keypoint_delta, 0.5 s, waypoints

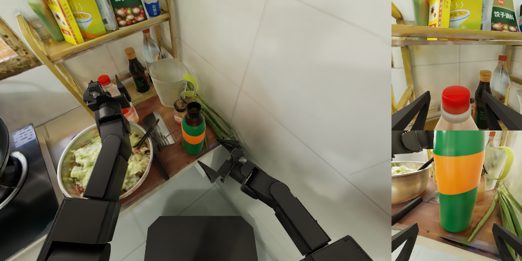R 46 527 227, -77 9 63, 64 -1 77, 99. L -282 389 404, -32 -19 93, 94 0 33, 70. Base. Camera 614, 0 86 50, 100 0 0

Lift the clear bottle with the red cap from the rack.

R500500500497500496502500504 L511477452499517504491513498 B500500500
